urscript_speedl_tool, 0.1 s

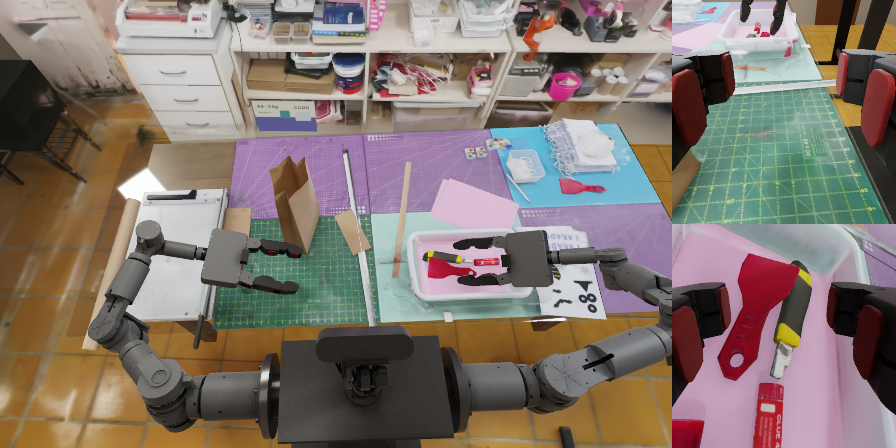R 424 1251 559, -74 63 24, -8 -44 89, 106. L -159 1140 488, 95 30 -6, -8 4 -100, 106. Camera 1325, -2 86 50, 100 2 0

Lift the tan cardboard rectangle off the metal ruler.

speedl(in_tool([0.000, 0.000, 0.000, 0.00, 0.00, 0.00]), a=5) # right
rq_move(0) # right
speedl(in_tool([0.000, 0.000, 0.000, 0.00, 0.00, 0.00]), a=5) # left
rq_move(0) # left
